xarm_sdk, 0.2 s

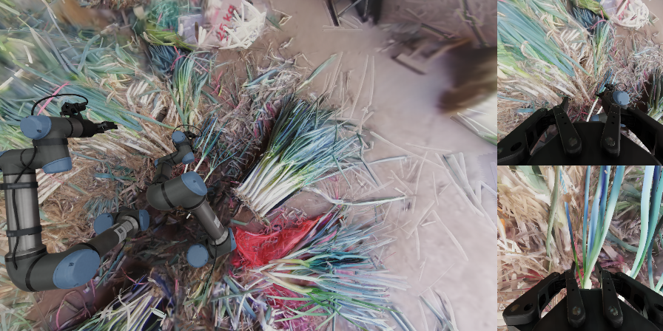R 571 76 100, -1 3 -100, 6 -100 -4, 40. L 464 287 624, 38 4 -93, 49 -86 16, 67. Camera 309 -455 1489, 20 7 -98, 29 -96 -1
right.set_servo_cartesian([571.3, 76.0, 99.7, -178.0, 0.4, 3.2])
right.set_gripper_position(386)
left.set_servo_cartesian([463.7, 286.5, 623.5, 170.1, -20.1, 33.0])
left.set_gripper_position(655)

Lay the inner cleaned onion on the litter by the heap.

right.set_servo_cartesian([571.6, 76.0, 97.4, -178.1, 0.8, 3.5])
right.set_gripper_position(527)
left.set_gripper_position(660)
